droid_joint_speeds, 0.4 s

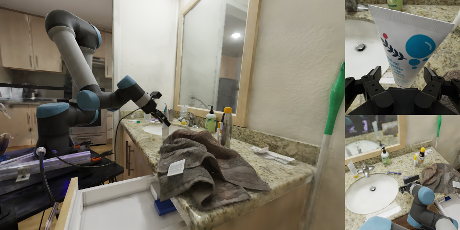R joints -253 -85 142 -182 -58 -36, 355 386 89, 32 66 -68, 90 -44 0, 75. Camera 831 -197 234, -59 80 -13, 80 60 5

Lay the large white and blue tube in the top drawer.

[0.00, 0.00, 0.00, 0.00, 0.01, 0.00, 0.61]
